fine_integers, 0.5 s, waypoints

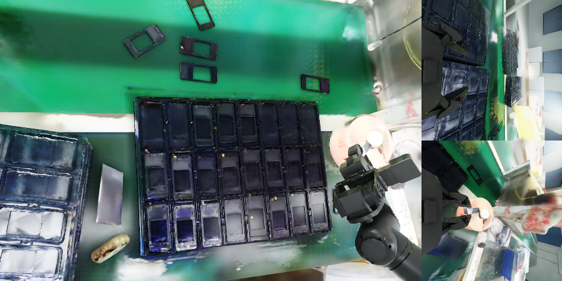R 176 -605 131, 19 -80 -57, -97 -24 1, 22. L 482 448 219, 76 -30 -58, -37 -93 -1, 92. Camera 341 80 845, 3 -37 -93, -37 -87 33
17578,-60468,13106,18649,-14590,9673,2185,48244,44810,21906,26034,-5039,13442,9240

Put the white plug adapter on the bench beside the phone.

-1293,-56751,7946,15062,-17373,7842,419,48244,44809,21906,26034,-5039,13442,9240
